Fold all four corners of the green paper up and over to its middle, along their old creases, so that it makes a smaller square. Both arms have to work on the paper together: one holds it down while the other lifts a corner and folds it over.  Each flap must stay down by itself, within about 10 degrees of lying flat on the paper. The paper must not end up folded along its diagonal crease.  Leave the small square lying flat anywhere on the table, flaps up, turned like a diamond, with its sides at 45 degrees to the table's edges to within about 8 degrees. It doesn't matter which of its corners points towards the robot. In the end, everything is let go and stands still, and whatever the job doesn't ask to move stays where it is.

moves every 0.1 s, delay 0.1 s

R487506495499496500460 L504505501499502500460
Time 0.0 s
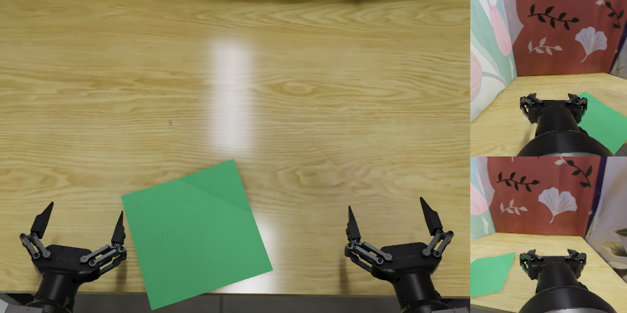C565 R555698329489525596599499512103e569677167 L446703331513529595599503486104e434678168

R474513489498492499460 L509510501498504500460
R469518486497490498460e532490501 L511514501497504500460e471498506
R481513491497494499460e533492504 L507510500498502500460e469496505
R481512491497494499460 L507510500498503501460
R473515488497492499460 L510512501498504500460
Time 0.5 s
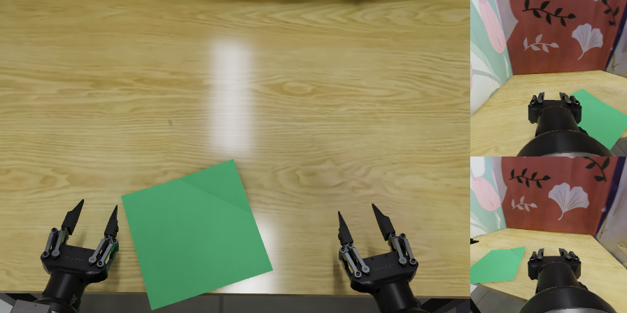C565 R544702326479528594597498523042e577675167 L450707331517531593598503481043e426678170

R469518486497490499466 L510514501497504500464
R481513491498494499480e515497505 L506510501498503500477e485499506
R482512492498494499494e515498506 L507509501498503500492e483499506
R473514489497492499500 L508512501498504500500
R468516487497490499500 L510514501497504500500
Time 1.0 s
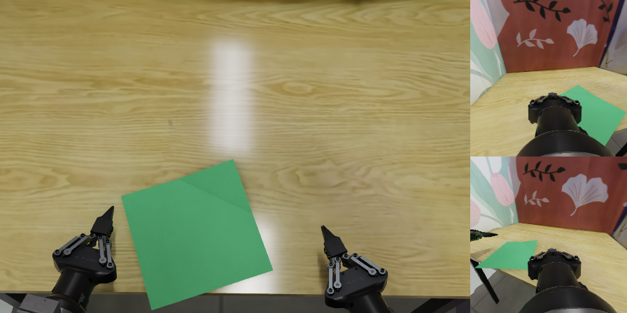C565 R532709321467532589594498535000e583674169 L454711331523534591597502475000e421678173

R481510492498494499500 L506510501
R483511493498494499500 L507509501499503500500
R474514490498492499500 L509512500498504500500
R472516488497491498500 L509514501497504500500
R481511492498494499500 L506510501498503500500
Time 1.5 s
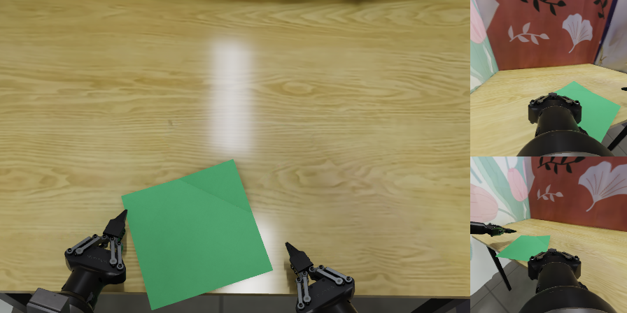C565 R519715316456537582588499548000e586675172 L459716332528537588595501469000e418679176

R485508494499495499500 L505508500
R485509493499495499500 L506508500499502500500
R486509494499496499500 L505508501498502500500
R489508495499496499500 L503506501
R490506496499497500500 L503505500499502500500
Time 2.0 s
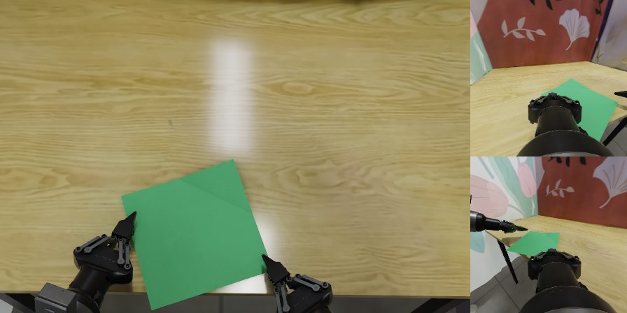C565 R511719313449539577583499555000e587676174 L461719332531539587594501466000e417680178

R493505497499498500500 L503505499
R493505497499498499500 L501505500
R494504498499498499500 L502504500
R493503498499497500500 L502504500499501500500
R494504497 L502504500
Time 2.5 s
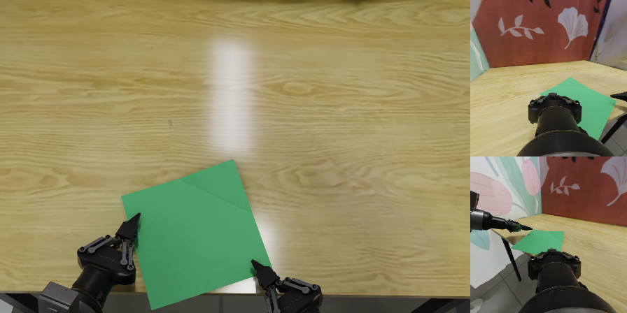C565 R507721312446540574581499559000e587677176 L463721332533540586593500464000e417680179

R497503498 L501504500
R499502499 L501503500
hold
hold
L500502500
L500502500
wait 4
R499507500 L500507500
R499513500 L500513500
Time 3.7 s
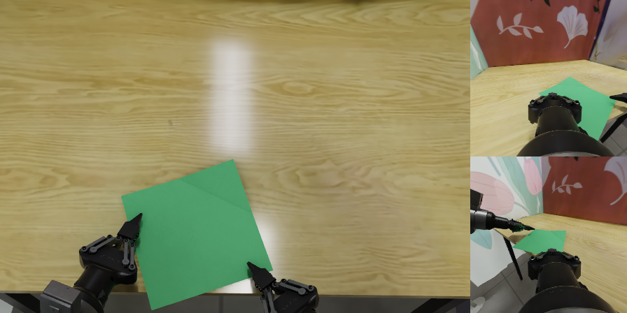C565 R506722311445540573580500560000e587678177 L463722332533540585593500463000e417681179

R500514499 L500514500
R500511500 L500511500
R500509500 L500508500
R500508500 L500508500
R502506507 L503505509
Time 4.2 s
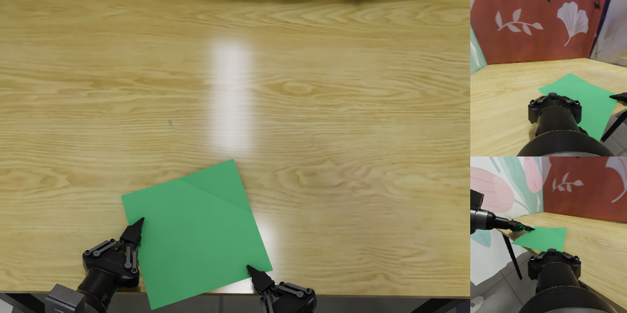C565 R505727311445540573580499560000e587679178 L463727332533540585593500463000e418682181

R505506513 L505504517
R508506520 L508504526
R510506525499502499500 L510504531
R510506522499503499500 L508505527
R509506521498504499500 L508504527
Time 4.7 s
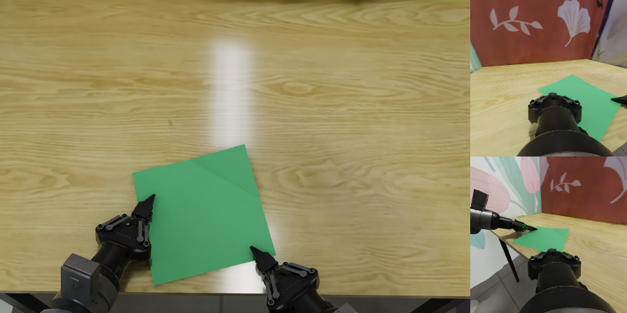C565 R507727320445539574580499560000e586683184 L468727344534540585593500463000e420688191

R510506524498506499500 L509504530
R510506522499505500500 L508504527
R509506521499505500500 L508504527
R511506525499506499500 L510504531e500508534
R509506522498505499500 L509504527e496505531
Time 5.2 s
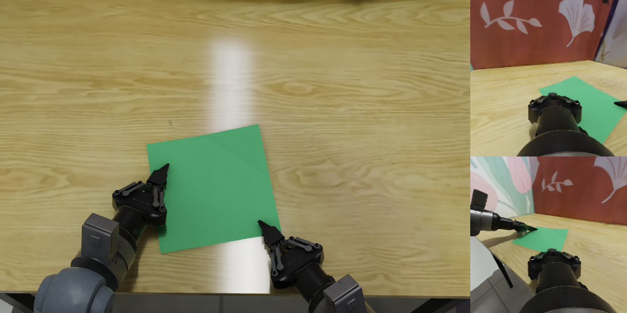C565 R511727331451539578585499553000e582687190 L473727358534540585593500463000e424694205

R510506522498504499500e499506517 L508505526
R511506524499505500500e500506519 L509504530
R509506520499504499500 L509504527
R507506520499504499500 L509504527
R507506522499504500500 L509504528e498500532
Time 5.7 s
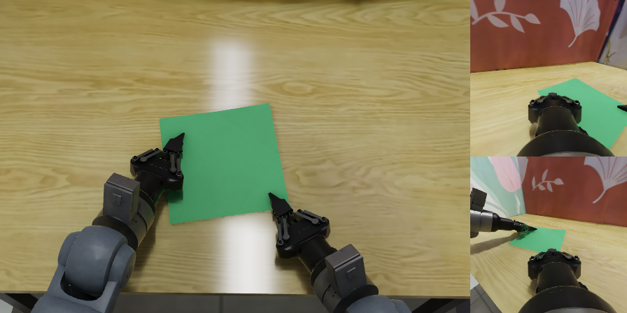C565 R515727343458540581588499547000e580691198 L479727373534540585593500463000e427696221

R507506520498504500500 L509504526e495498531
R506506511498503500500e506501512 L503504514
R506506508e509499511 L503504511
R505506508499501499500 L504504512
R505506509 L504504512e496497516
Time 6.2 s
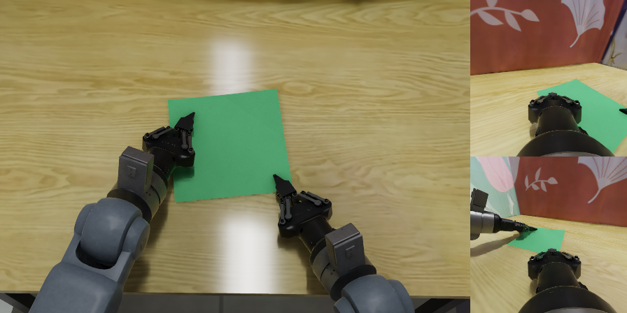C565 R518727351461539583590499543000e580692205 L483727383534540585593500463000e427696232

R505506507499502500500 L503504510e493496514
R504506506 L502504508
R504506505e507499508 L501504506
R504506505498502499500e509498509 L501504506
R504506504 L502504506e495497510
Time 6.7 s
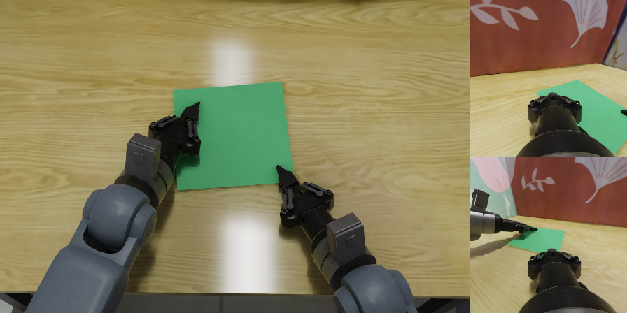C565 R519727355463539584591500541000e580693208 L485727387534540585593500463000e426695238

R502506503 L502504506e493496510
R503506501 L501504503
R502506499 L499503500
R502506498 L499503499
R502506498 L499503499
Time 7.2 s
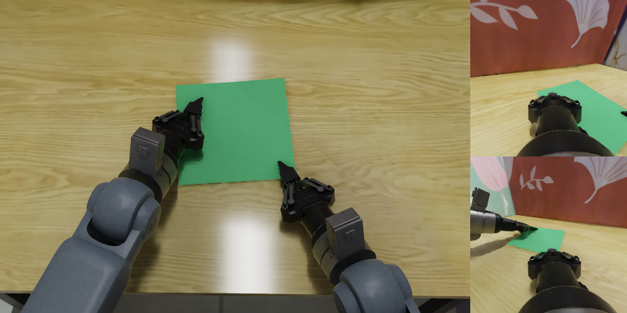C565 R519727357464540584592499540000e581693210 L486727390534540585593500463000e426694241

R502505498 L499503499
R502505498 L499503499
R501505499 L499503499
R501505498 L499503499
R502505498 L499503499
R502505498 L501492498
R502505498 L502481496499498500500
R501505498 L509485492500497500500
R501505498 L515490491502498499500
R502505498 L517497490e497500496
R502505498 L511496493e493498500
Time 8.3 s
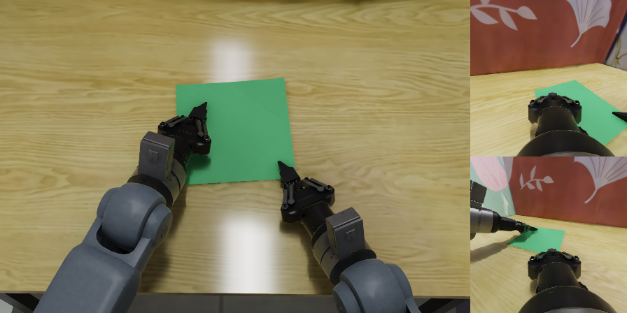C565 R520727357464540584592499540000e581693210 L489726385530542585594500467000e427695238

R501505498 L509493496502500500500
R501505498 L507492499
R502505498 L505496500
R502505498 L502498501e492497504
R501505498 L502502501e491496505
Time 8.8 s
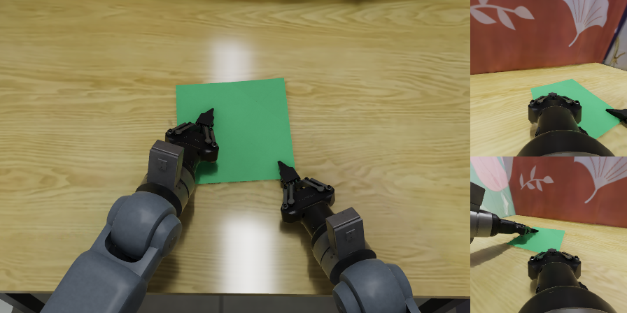C565 R520727357464540584592499540000e581693210 L491727383530542586594500467000e426695238

R501505498 L501503502
R502505498 L500504502
R501505498 L500504501
R501505498 L500503500
R502505498 L500503499
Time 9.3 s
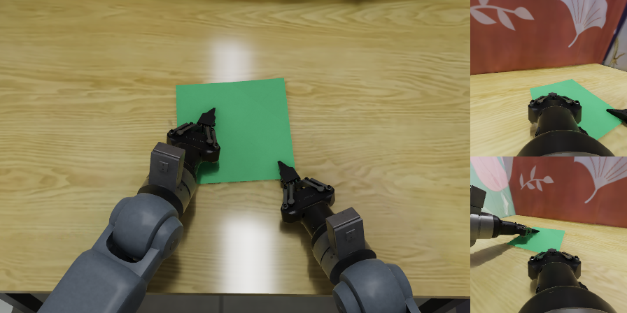C565 R520727357464540584592499540000e581693210 L492727384530540586594500467000e424694239

R502505498 L500503499
R501505498 L500503499
R501505498 L500503499
R502505498 L500503499
R502505498 L500503499
R502493501498504501532 L500503499
R502482504498508503532 L500503499
R500484519499509504525 L500503499
R497488532501508504508e487506526 L500503499
R499493532501506503500e495503529 L500503499
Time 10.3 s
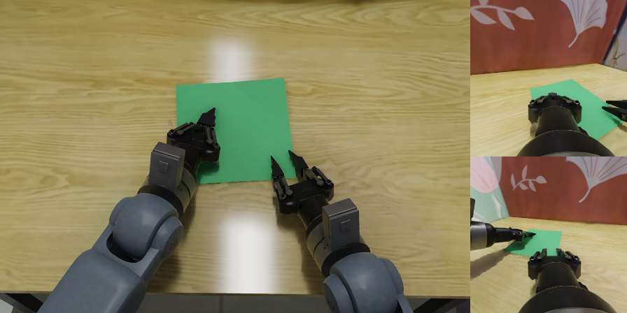C565 R521724361471541586595503530031e576695212 L492727384530540586594500467000e424694239

R497497530500505502500 L500503499
R499498535500507502500 L500503499
R497495531500506503500e493501530 L500503499
R499496531500506503500e498498531 L500503499
R499497535501506502500 L500503499
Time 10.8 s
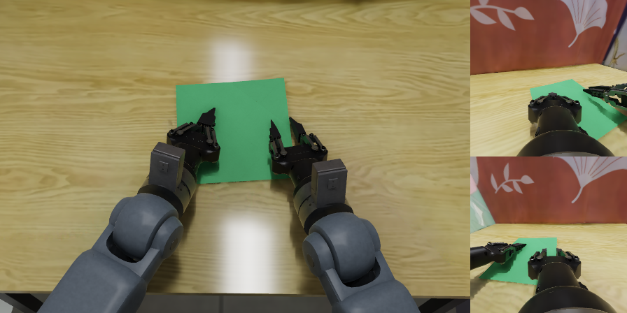C565 R521724377480541589598507519032e571696227 L492727384530540586594500467000e424694239

R497497531500505502500 L500503499
R497498530500506503500e493496531 L500503499
R500499535500507503500e495494535 L500503499
R498499531500505502500 L500503499
R499503516500503501500 L500503499
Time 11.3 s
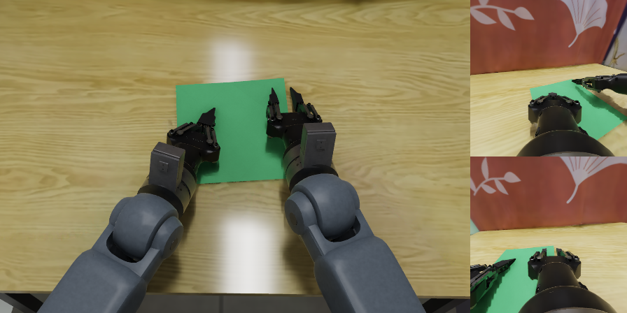C565 R522724393488541590599511508032e568695242 L492727384530540586594500467000e424694239

R498507504e508496509 L500503499
R499508501e514495508 L500503499
R499505501 L500503499
R494504498 L500503499
R491504495 L500503499
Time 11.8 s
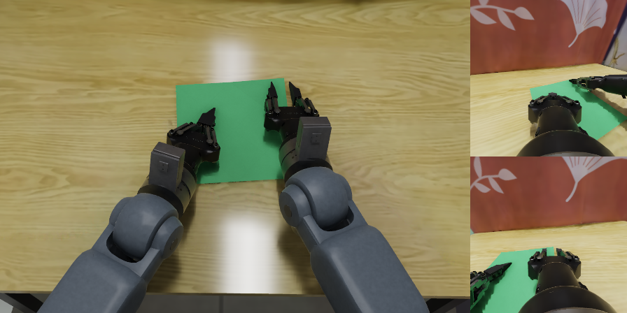C565 R522726396489540591599512506032e570693247 L492727384530540586594500467000e424694239

R490503495e508497505 L500503499
R490503495e511496507 L500503499
R494498496 L500503499
R495494496 L500503499
R492483494 L500503499
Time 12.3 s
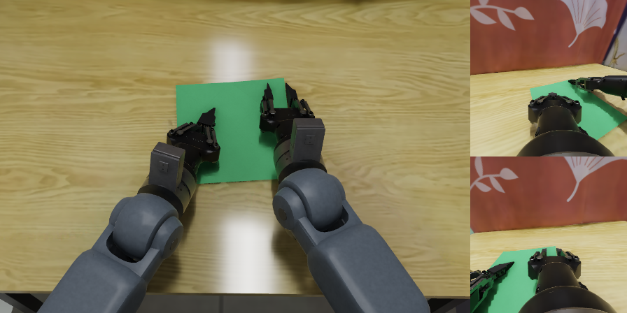C565 R520726395490541591599511506032e573692249 L492727384530540586594500467000e424694239

R490473493e509497503 L500503499
R495478496e514495504 L500503499
R500488500 L500503499
R505494501 L500503499
R505494502 L500503499
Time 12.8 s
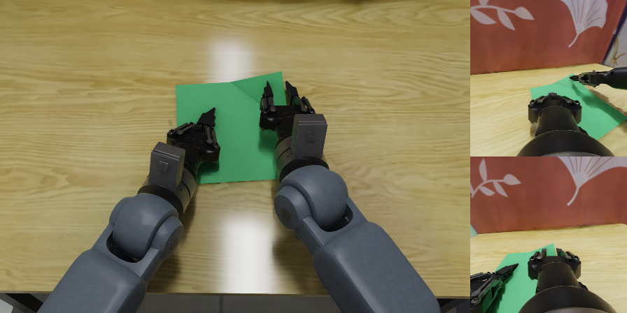C565 R520721393490542590599511506032e577690249 L492727384530540586594500467000e424694239

R506494502 L500503499
R506495502e511496503 L500503499
R506495502e512495504 L500503499
R502494502 L500503499
R499494501 L500503499
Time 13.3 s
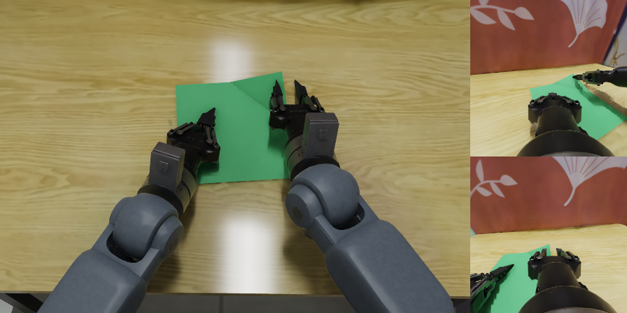C565 R524721394490542590599511506032e580689250 L492727384530540586594500467000e424694239

R497494500 L500503499
R497494501 L500503499
R497495501 L500503499
R498495501 L500503499
R498496500 L500503499
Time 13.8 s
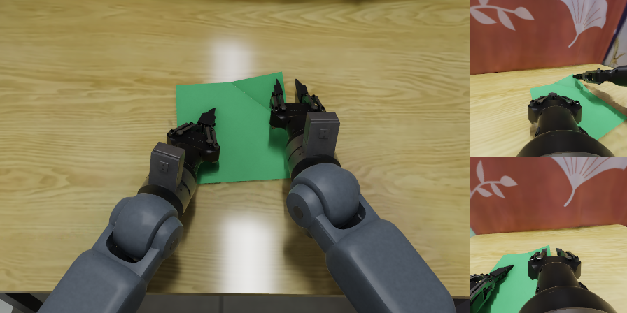C565 R524720394489541590599511506032e581689250 L492727384530540586594500467000e424694239

R499498500 L500503499
L500503499
L500503499
L500503499
R505508497500492500468 L500503499
R511515495500484500468 L500503499
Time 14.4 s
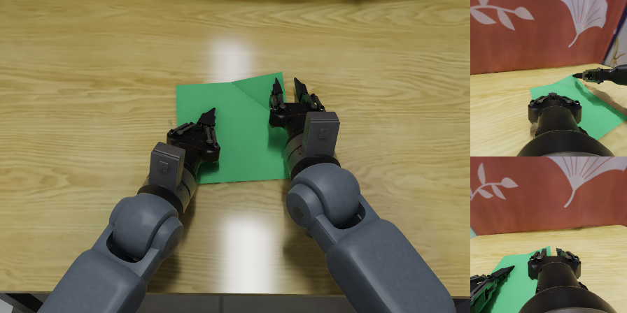C565 R522720394486541590599512510027e582688250 L492727384530540586594500467000e424694239

R518520494500483499480 L500503499
R510522493500482499500 L500503499
R496514500500481499500 L500503499
R492506510499482499500 L500503499
R492489508500487499500 L500503499
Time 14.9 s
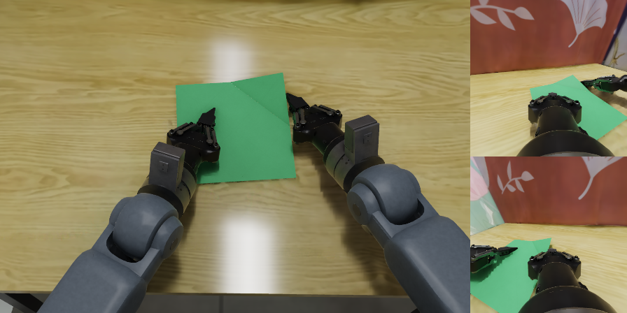C565 R523727392457540581590513542000e596681251 L492727384530540587594500467000e424694239

R496480501500493499500 L500503499
R487476490500496500500 L501503499
R480473485 L501503499
R474482477501499499500 L500503499
R474493473502500497500e495511485 L500503499
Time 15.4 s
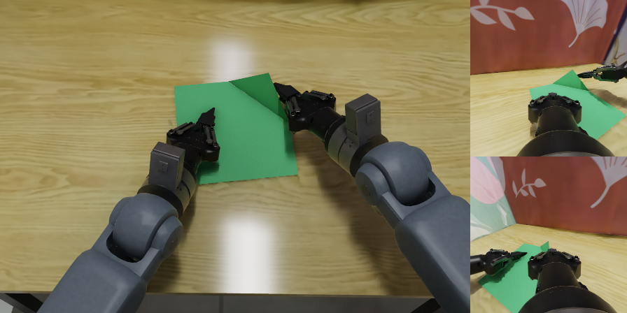C565 R517717389449541576585511551000e599678254 L491727384530540587594500467000e424694239

R482499481e495509489 L501503499
R484507482502499498500 L501503499
R491512484503500496500 L500503499
R488516481501499496500 L500503499
R493514489501500497500 L501503499
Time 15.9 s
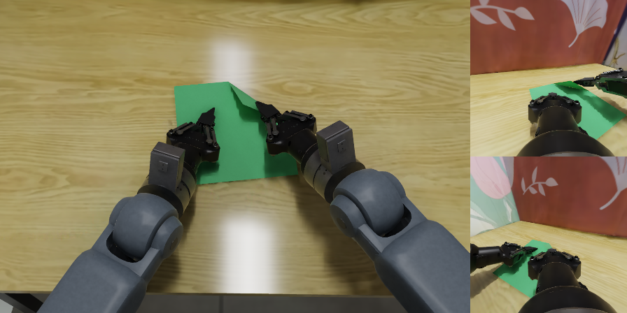C565 R510719380452541578586504551000e598681249 L491727384530540587594500467000e424694239

R497513495502500498500 L501503499
R500515495 L500503499
R501514496500500498500 L500503499
R500509498 L501503499
R500508499 L501503499
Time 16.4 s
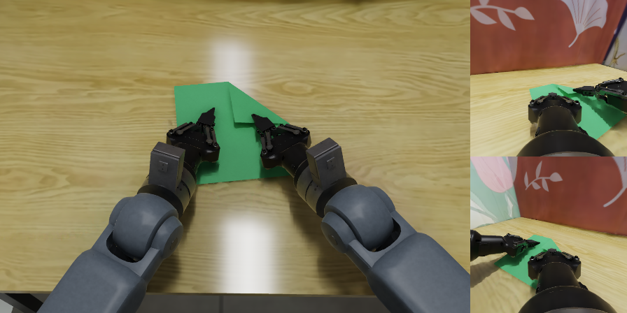C565 R508724378453541578586500551000e597682247 L491727384530540587594500467000e424694239

R501509499 L500503499
R500511499 L500503499
R500511499 L501503499
R500509499 L501503499
R500507498 L500503499
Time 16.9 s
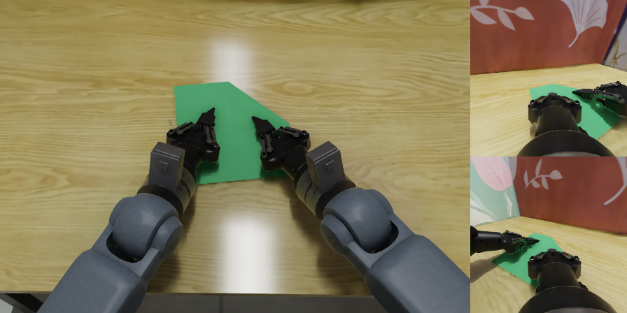C565 R509727378453540579586500551000e597682247 L491727384530540587594500467000e424694239

R500506498 L500503499
R500506498 L501503499
R500506497 L501503499
R500506497 L500503499
R501506498 L500503499
R501506498 L501503499
R500506498 L501503499
R502494495499506501532 L500503499
R505482493498513503532 L500503499
R509484481498513504525 L501503499
R512488473500510505508 L501503499
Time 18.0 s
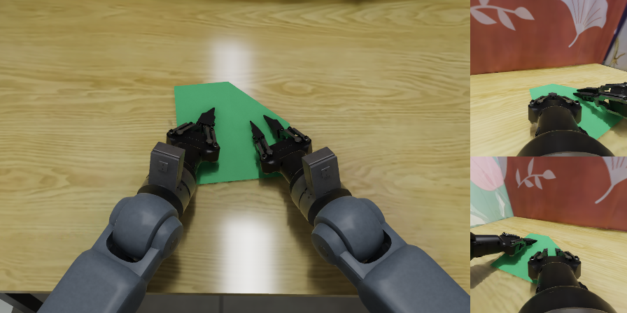C565 R511725376462541583591502541028e595684242 L491727384530540587594500467000e424694239

R515496472499509504500 L500503499
R518496473499510503500 L500503499
R518493472500510504500 L501503499
R517495473500509504500 L501503499
R518497474500510503500e497503466 L500503499
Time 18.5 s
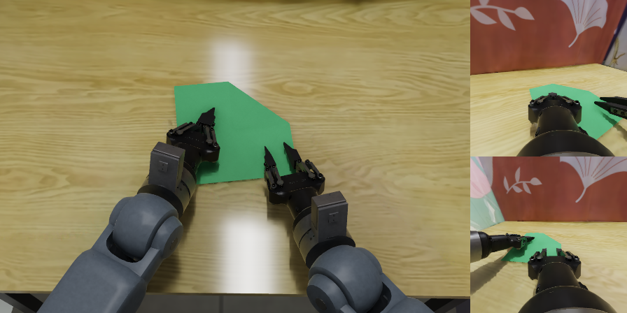C565 R519724361475541588597508523032e596687227 L491727384530540587594500467000e424694239

R519497473500511503500e495503464 L500503499
R516499473499509504500 L501503499
R509501486500504502500 L501503499
R504504497 L500503499
R502506501 L500503499
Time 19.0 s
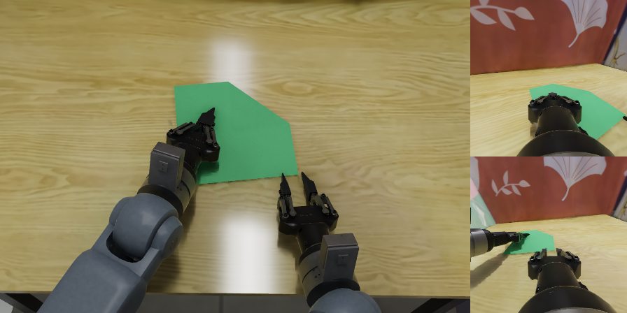C565 R525725350486541590599512510032e594688214 L491727384530540587594500467000e424694239

R501508501 L501503499
R496504505 L501503499
R491503508 L500503499
R491502506 L500503499
R494502503 L501503499
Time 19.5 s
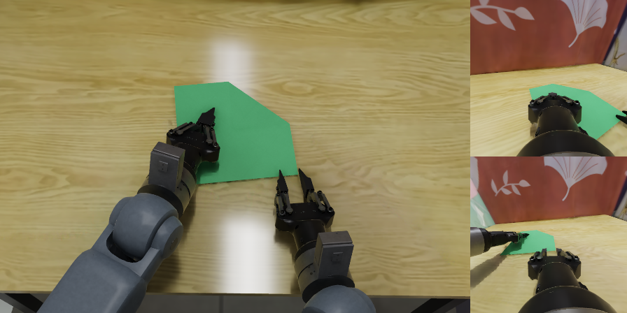C565 R524726353486540591599512510032e593689215 L491727384530540587594500467000e424694239

R496497501 L501503499
R496493501 L500503499
R494482503 L500503499
R492472506 L501503499
R498475506e496502500 L501503498
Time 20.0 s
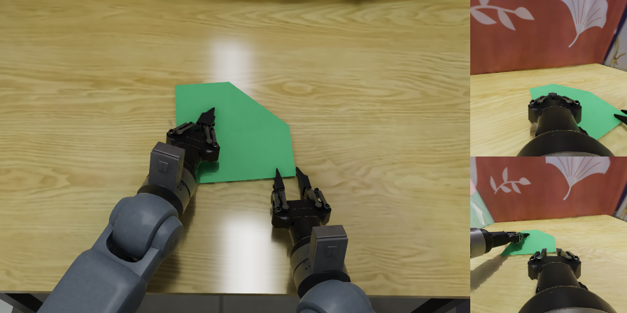C565 R522724353487542590599510510032e592689217 L491727384530540587594500467000e424694239

R505486503e500500496 L501503498
R510496501 L501503499
R509497501 L501503499
R509496501 L501503498
R509496501 L501503498
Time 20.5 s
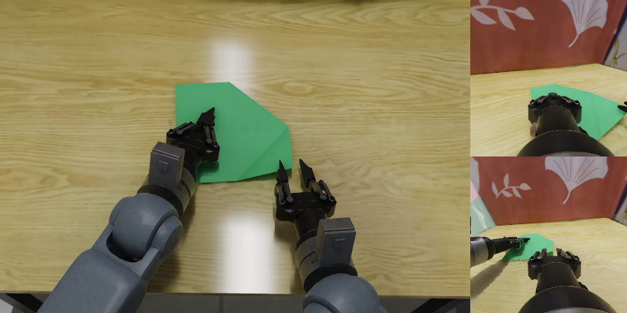C565 R524720354486541590599511511032e592689216 L491727384530540587594500467000e424694239

R509496501 L501503499
R507496501 L501503499
R503496501 L501503498
R501496502 L501503498
R501496502 L501503499
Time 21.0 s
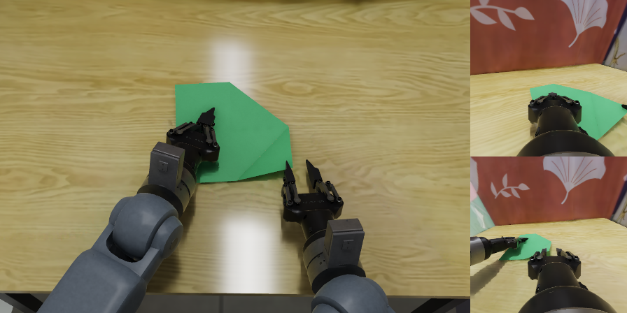C565 R526720354486541590599511510032e594688215 L491727384530540587594500467000e424694239

R501496502 L501503499
R501496501 L501503498
R501497501 L501503498
R501498501 L501503499
L501503499
L501503498
L501503498
R506507492500492499468 L501503499
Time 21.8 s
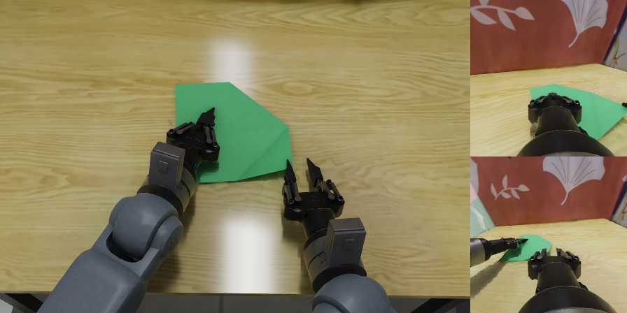C565 R527719354486541590599511510032e595687215 L491727384530540587594500467000e424694239

R512515483500484498468 L501503499
R514521481500483497479 L501503498
R505522483500482497500 L501503498
R489515496500481497500 L501503499
R479508509501482496500 L501503499
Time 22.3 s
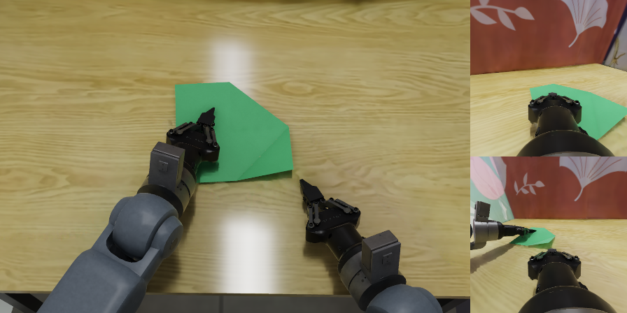C565 R528726347461540583592509539000e610677214 L491727384530540587594500467000e424694239

R480490515502489497500 L501503498
R489483513501497497500 L501503498
R484477513 L501503499
R478475516502500499500 L501503499
R473482520502500498500 L501503498
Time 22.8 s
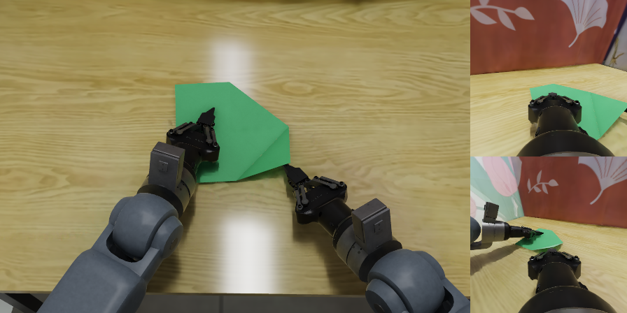C565 R520720354453541578586504550000e610677224 L491727384530540587594500467000e424694239

R471489522 L501503498
R474504518501499498500 L501503499
R481515513 L501503499
R486518507501500498500e483510506 L501503498
R492515501e489507499 L501503498
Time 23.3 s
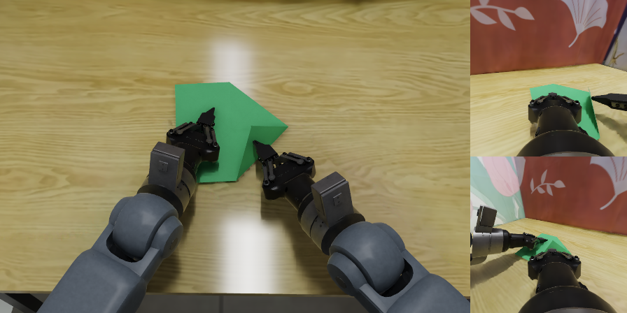C565 R508719363454541579586500551000e601683234 L491727384530540587594500467000e424694239

R496515495 L501503499
R498516493 L501503499
R498513494 L501503498
R498508496 L501503498
R499508497 L501503499
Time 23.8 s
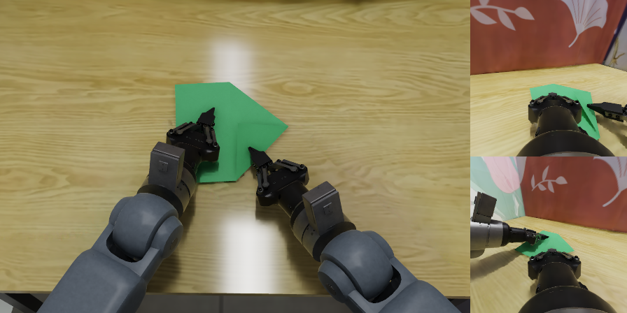C565 R507724362454540579586499551000e599685233 L491727384530540587594500467000e424694239

R499509497 L501503499
R499511496 L501503498
R498511496 L501503498
R498509497 L501503499
R498506497 L501503499
